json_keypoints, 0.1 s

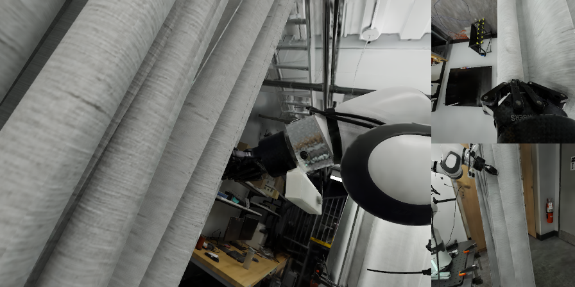R 477 94 502, 82 -1 -57, 0 100 -1, 4. Camera 200 439 474, 66 -72 20, -73 -55 41
{"arm": {"points": [378.7, 94.8, 570.4, 477.0, 81.5, 501.7, 477.1, 105.5, 501.5]}}

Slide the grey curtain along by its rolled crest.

{"arm": {"points": [389.9, 52.4, 571.2, 488.3, 41.5, 502.6, 488.5, 61.5, 502.6]}}
